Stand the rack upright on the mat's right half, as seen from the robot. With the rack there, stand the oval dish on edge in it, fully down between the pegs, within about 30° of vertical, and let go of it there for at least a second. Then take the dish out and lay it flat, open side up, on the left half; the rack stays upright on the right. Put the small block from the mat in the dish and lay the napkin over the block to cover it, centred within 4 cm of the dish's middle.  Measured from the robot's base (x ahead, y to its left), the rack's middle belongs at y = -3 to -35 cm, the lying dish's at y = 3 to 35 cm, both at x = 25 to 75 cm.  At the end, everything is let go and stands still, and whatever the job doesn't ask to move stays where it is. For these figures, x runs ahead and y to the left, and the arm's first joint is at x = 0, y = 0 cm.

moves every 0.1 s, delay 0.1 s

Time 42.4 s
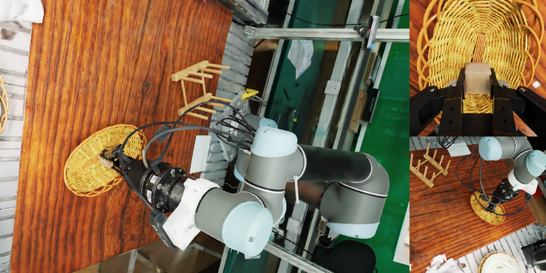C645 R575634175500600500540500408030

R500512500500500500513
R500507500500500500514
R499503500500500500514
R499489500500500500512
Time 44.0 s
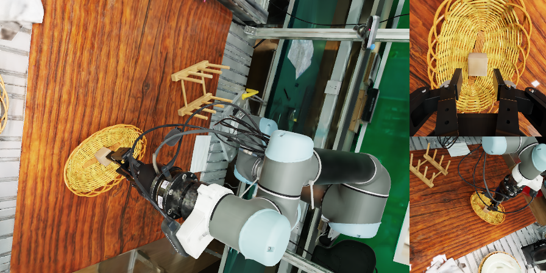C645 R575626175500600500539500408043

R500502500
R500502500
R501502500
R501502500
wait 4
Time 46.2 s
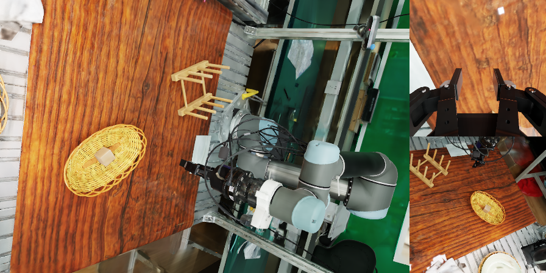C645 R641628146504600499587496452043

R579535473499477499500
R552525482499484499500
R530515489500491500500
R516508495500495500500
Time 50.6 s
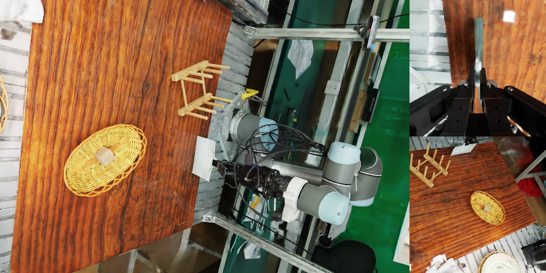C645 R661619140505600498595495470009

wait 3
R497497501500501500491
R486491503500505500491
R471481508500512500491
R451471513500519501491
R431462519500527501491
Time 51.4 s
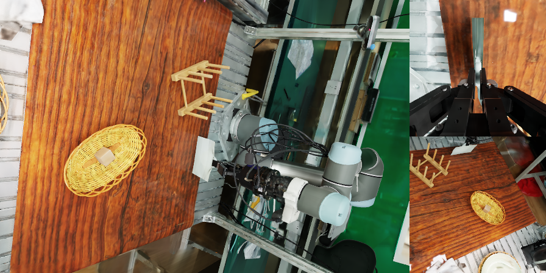C645 R656615142505600498592495462009

R412457525501533501491
R395456530501539501491
R382459535501543500491
R405470528500534500491
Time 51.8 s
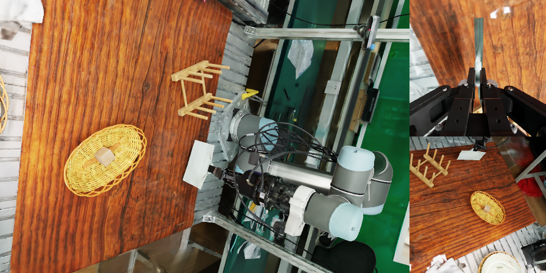C645 R637606148504600498580495440009

R400476530500535500491
R396482532500537500491
R387488535500540500491
R383494537500541500491
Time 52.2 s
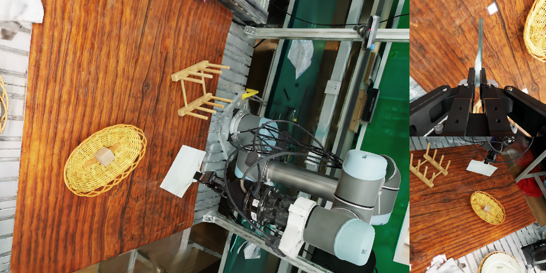C645 R612600156503600497558495419009

R387501536499540500491
R399507532499536500491
R416510527499530500491
R438509520500522500491
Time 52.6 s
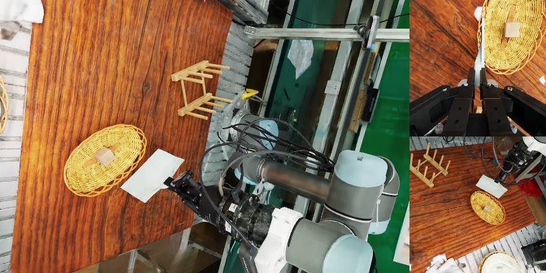C645 R587601165502600495529495405009

R460507513500514500491
R476504507500508500491
R488502504500504500491
R494501502
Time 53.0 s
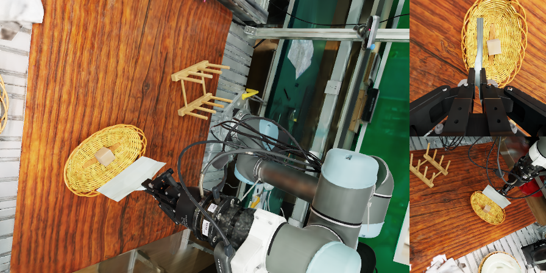C645 R577602168502600495518495402009

R497501501
R498500500
hold
hold
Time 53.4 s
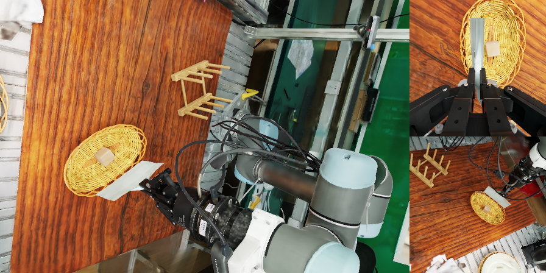C645 R577602168502600495517495402009

hold
hold
hold
hold
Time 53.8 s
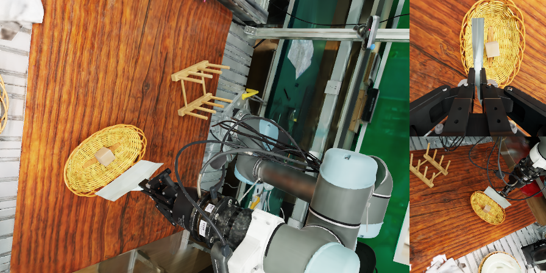C645 R577602168501600495517495402009

hold
hold
hold
hold
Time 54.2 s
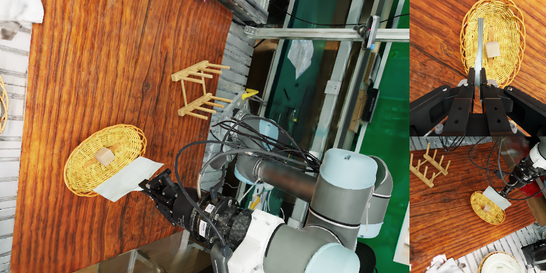C645 R576602168501600495517495402009

hold
R500503500
R500506500
R500512501
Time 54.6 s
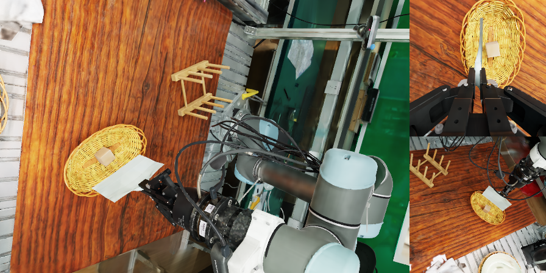C645 R577602168502600495517495402009

R500517501
R500520501
R500522501
R499522504
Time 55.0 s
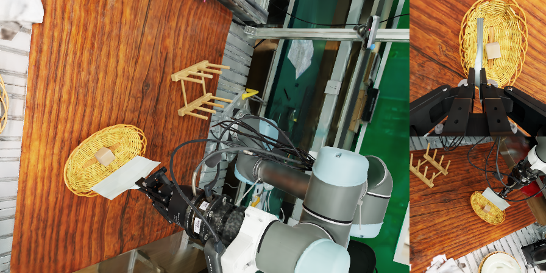C645 R577606168501600495518495402009

R499522506
R498521510
R498521512
R497520513
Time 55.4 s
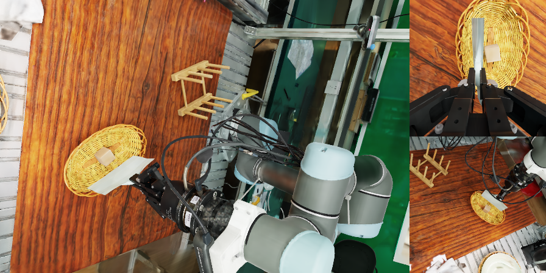C645 R576612170501600495518495402009

R497520514
R497520515
R497519516
R497518517
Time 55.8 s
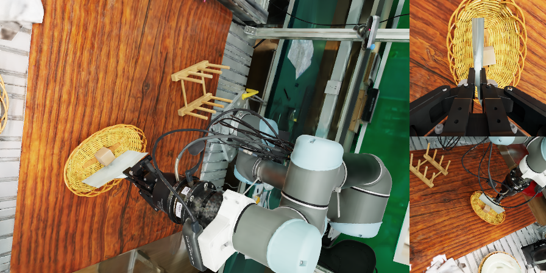C645 R576616173501600495518495402009

R497517518
R496516519
R496516520
R496516520
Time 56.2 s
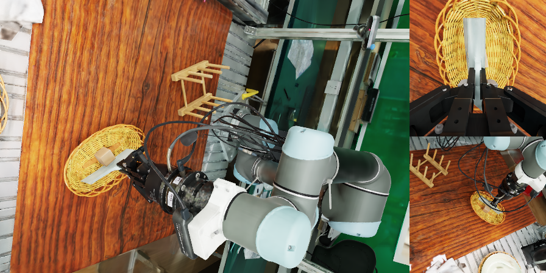C645 R575619176501600495518495402009

R496516520
R497516519
R497517518
R497518517
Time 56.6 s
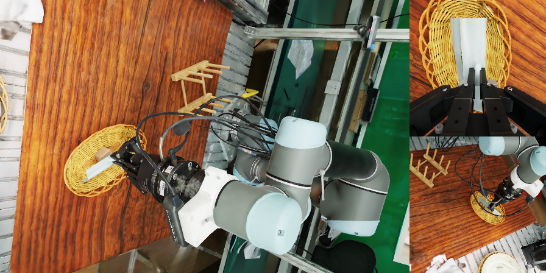C645 R574623181501600495518495402009

R497519516
R497518515
R498516513
R498513510500500500519
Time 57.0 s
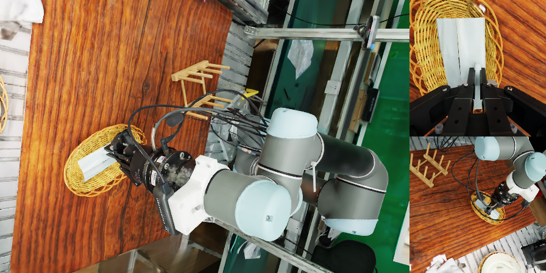C645 R574627184501600495518495402009

R499510508500500500519
R500506505500501500519
R500503503500501500519
R501491502500501500512
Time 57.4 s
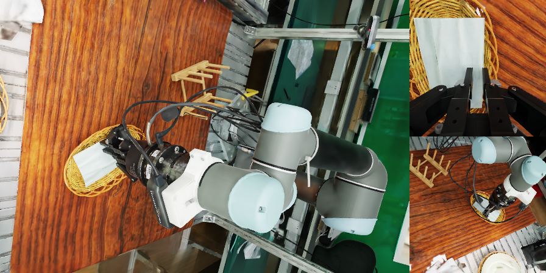C645 R573628186501600495518495402028

R501481501
R508462499500500500540
R515445498500500501540
R526434495500500501540
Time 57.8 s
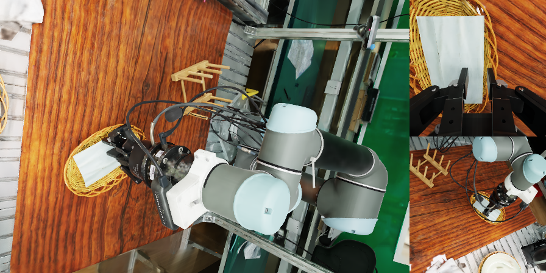C645 R575623186502600495517495402028

R534428493500500500540
R534436493500500500540
R531446494500500500534
R522462496500500500521
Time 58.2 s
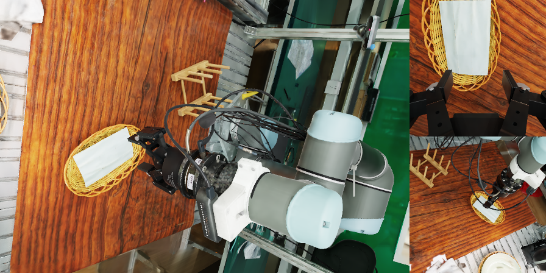C645 R582607184501600495517494402067

R514476498500500500520
R507486500500500500511
R503493500
R501496501
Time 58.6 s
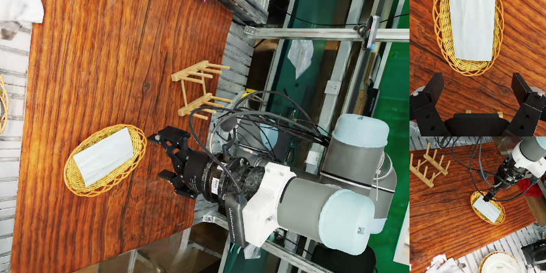C645 R585602183502600494518494402087

R500498501
hold
hold
hold
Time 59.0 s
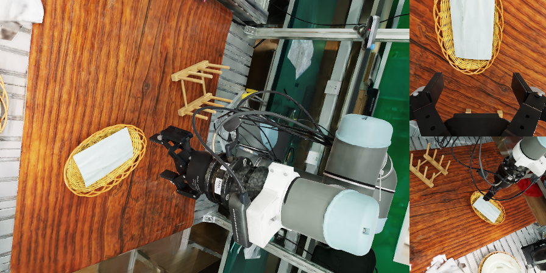C645 R586601183502600495517494402087

hold
hold
hold
hold
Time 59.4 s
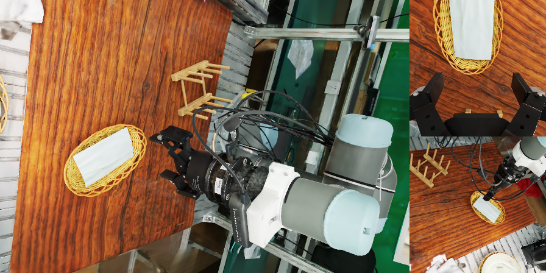C645 R585601183501600495517494402087

hold
hold
hold
hold
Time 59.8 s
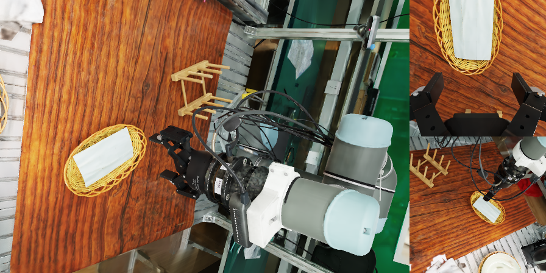C645 R585601183501600495517494402087

hold
hold
hold
hold
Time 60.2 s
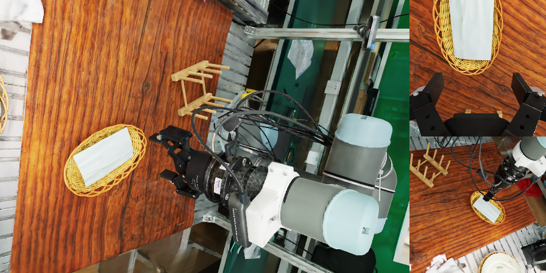C645 R585602183501600495517494402087

done
